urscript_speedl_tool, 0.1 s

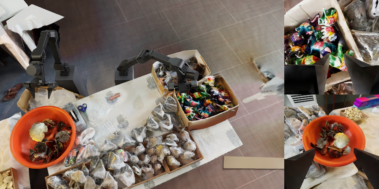R -618 1281 647, -3 64 -77, -100 -1 2, 85. L 266 1381 714, 20 90 -39, -98 22 1, 31. Camera 1558, 0 89 46, 100 1 0

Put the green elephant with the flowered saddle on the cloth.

speedl(in_tool([0.000, 0.000, 0.000, 0.00, 0.00, 0.00]), a=5) # right
rq_move(3) # right
speedl(in_tool([0.016, 0.012, 0.020, -0.05, 0.00, -0.01]), a=5) # left
rq_move(164) # left
